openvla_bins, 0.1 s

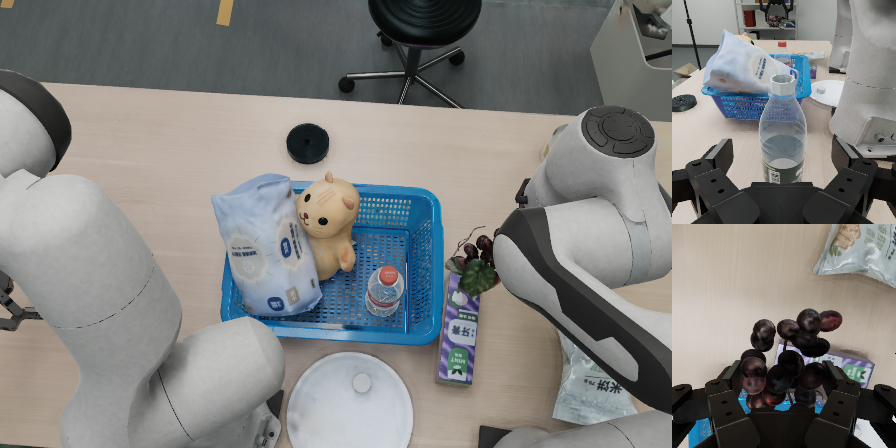R 277 33 895, 1 38 93, 4 92 -38, 65. L -422 87 906, 94 10 33, 3 92 -38, 85. Camera 1055, 0 -38 -92

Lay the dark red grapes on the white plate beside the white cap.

118 133 124 129 122 115 74 128 128 128 128 128 128 255
